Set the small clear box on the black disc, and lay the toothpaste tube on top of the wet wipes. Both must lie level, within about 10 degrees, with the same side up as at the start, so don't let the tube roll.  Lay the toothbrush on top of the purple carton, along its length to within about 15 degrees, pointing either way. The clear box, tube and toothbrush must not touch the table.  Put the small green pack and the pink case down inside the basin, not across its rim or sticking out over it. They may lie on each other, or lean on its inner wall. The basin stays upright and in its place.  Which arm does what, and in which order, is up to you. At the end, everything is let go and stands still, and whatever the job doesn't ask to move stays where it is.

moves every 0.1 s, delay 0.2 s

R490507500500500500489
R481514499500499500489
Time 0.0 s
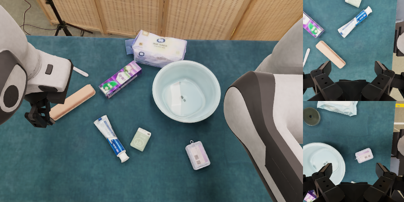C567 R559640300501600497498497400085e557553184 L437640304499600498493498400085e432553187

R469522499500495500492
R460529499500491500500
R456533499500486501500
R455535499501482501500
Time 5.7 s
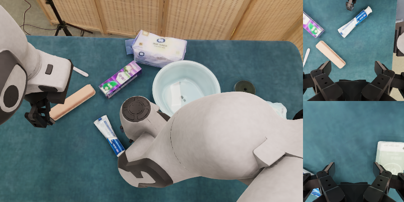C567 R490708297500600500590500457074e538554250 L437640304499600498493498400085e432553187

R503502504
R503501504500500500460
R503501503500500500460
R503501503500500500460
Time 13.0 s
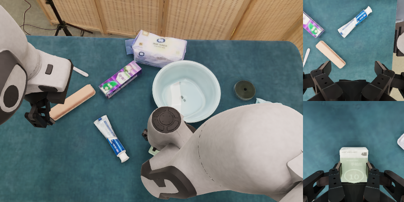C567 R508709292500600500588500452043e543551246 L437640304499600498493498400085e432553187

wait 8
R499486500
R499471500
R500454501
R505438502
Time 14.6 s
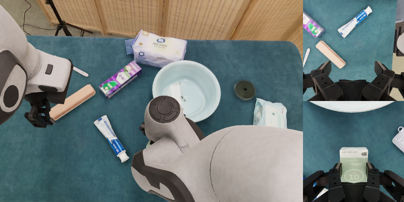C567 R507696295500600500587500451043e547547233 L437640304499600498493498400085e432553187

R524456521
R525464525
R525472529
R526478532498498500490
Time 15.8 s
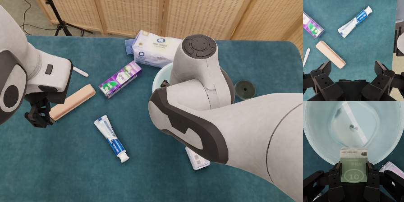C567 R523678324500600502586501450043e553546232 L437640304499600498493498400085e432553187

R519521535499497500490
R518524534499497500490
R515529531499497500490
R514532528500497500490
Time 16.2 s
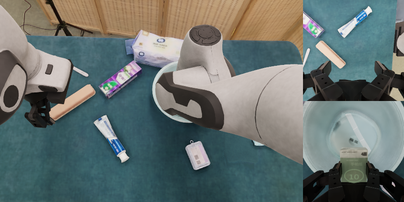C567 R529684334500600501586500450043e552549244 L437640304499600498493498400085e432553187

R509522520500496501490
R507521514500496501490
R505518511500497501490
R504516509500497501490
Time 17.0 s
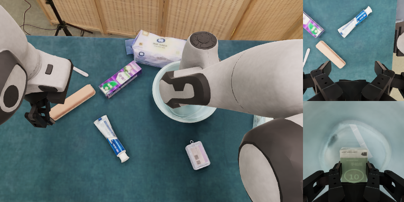C567 R533701342501600500587499450043e550558262 L437640304499600498493498400085e432553187

R504504503501497501490
R504503503500497501490
R504502503500497501490
R503501503501497501490
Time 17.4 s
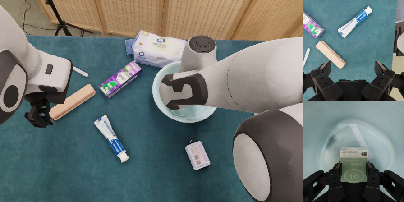C567 R533705342501600500587499450043e549560264 L437640304499600498493498400085e432553187

R503500503501497501490
R503498503501497501490
R503496503500497501490
R503496502500497501490
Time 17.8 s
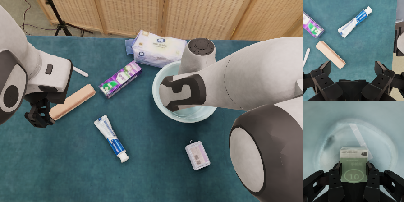C567 R533708343501600500587499450043e549561266 L437640304499600498493498400085e432553187

R503496502500497501490
R503496502
R503496502
R503496502
R502496501
R499496500
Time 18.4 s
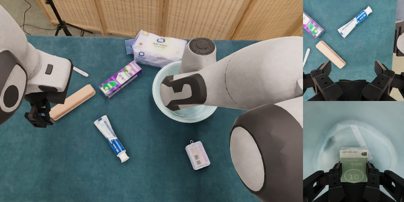C567 R534708343501600500587500451043e549561266 L437640304499600498493498400085e432553187

R497496499
R496497498
R497497498
R499497498
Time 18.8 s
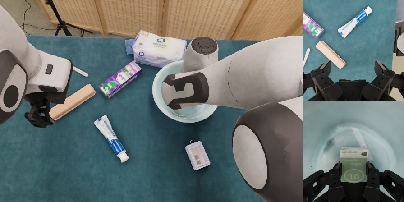C567 R534707344500600501588500453043e550561266 L437640304499600498493498400085e432553187

R500497498
R501497498
R501497498
R500497498
R500498497
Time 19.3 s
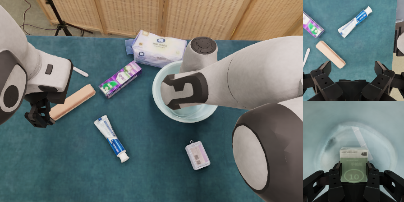C567 R534707344500600501588500453043e550561266 L437640304499600498493498400085e432553187

R500499497
R500500498
R500500498
R500501498
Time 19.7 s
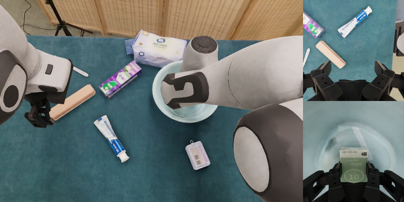C567 R534706344500600500588500452043e550561266 L437640304499600498493498400085e432553187

hold
R500500499500500499529 L498505507500500500460
R500499499500500499529 L496510515500500500460
R500499500501500499529 L493516524500501500460
R500498500501500500522 L490521531500502500469
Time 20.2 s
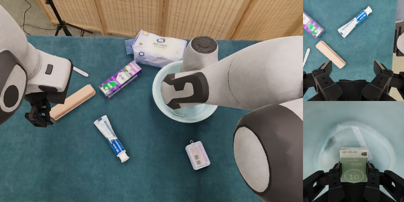C567 R534707343500600500588500452046e550560266 L437640304499600498493498400077e432552188

R500484500501500499512 L487523535499503500479
R500470500 L485523538499505500489
R500470500 L487517530499505501500
R497463496500499500486 L487517530499505501500
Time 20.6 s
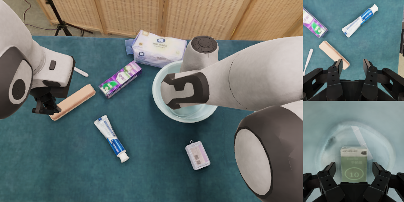C567 R534705343500600500588500452072e550559264 L436645310500600499492499400041e432550195

R494460492500499500486 L487517531500506501500
R493468492500498500489 L489513527500505501500
R485470487500494500500 L487516529500506501500
R479473483500490500500 L486518532500507501500
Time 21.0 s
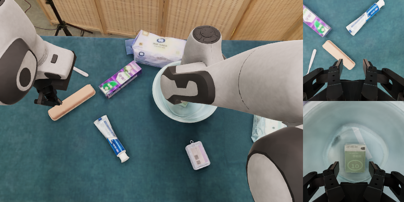C567 R533694343500600501588500453058e551555257 L434650317500600498488498401041e432547206

R472477478499485500500 L485521536500508501500
R469479475500481500500 L485523539500508501500
R467483473500479500500 L484525540500508501500
R467486472500479500500 L484526540500508501500
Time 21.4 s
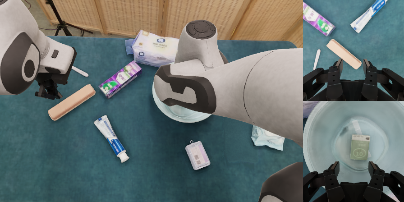C567 R526686339500600500593500462058e551551250 L431655325500600499483499402041e432545215

R466490472500479500500 L484526540500508501500
R466493472500479500500 L485525540500508500500
R465495473500479500500 L485525540500508500500
R465497473500479500500 L485525541500508500500
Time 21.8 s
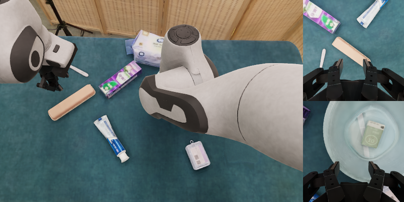C567 R515682331500600501598500482058e549549243 L428661334500600499476499403041e432545227

R465499473500479501500 L486526541500508500500
R465500474499479501500 L487526541500508500500
R464501474500479501500 L488526541500508499500
R464502475500479501500 L488527541500508499500
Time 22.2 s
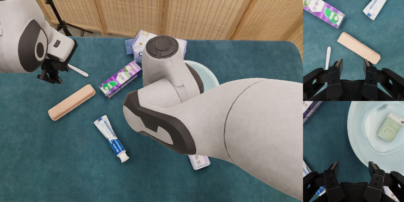C567 R504681322501600500600499503058e548548239 L425667343499600499469499405041e432547240

R463504475500479501500 L488527541500507498500
R463505476500479501500 L487527540501507498500
R462507476500479501500 L487527540501507498500
R462508477500479501500 L488528540501507499500
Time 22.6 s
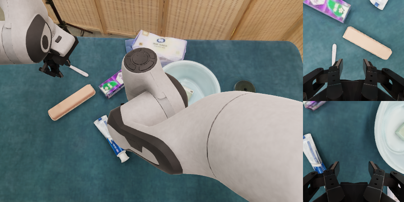C567 R493682313501600500597499524058e546548237 L422674352499600499462498408041e431551251

R461511478500479501500 L488528540501507499500
R461514480501479501500 L489528540501507499500
R472513489501484502500 L492521532501505498500
R473514492501488502500 L493520530501504498500
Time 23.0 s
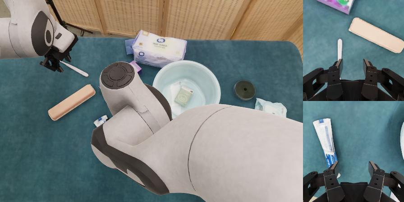C567 R482683304501600499590499543058e544548236 L419681361499600499456499410041e431555262

R475514495501490502500 L494518527501503498500
R474515495501492501500 L495517526501503498500
R477513498501493501500 L497514522
R478513500501496502500 L498514519
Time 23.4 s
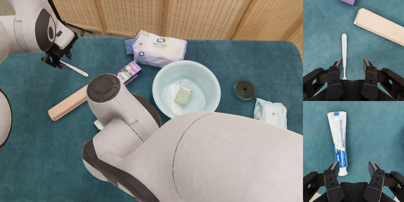C567 R476685298501600499584500554058e541549237 L417686368499600499453498412041e430560269

R479513502501498502500 L498513517
R480513503 L498513516
R481513503 L499512515
R481512503 L499511514
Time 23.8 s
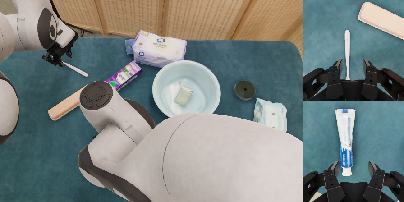C567 R473687296501600499582500558058e540549238 L416689371499600499452498412041e430563273

R481512503 L499510514
R481511503 L499510514
R482511503 L499509513
R484509504 L500508511
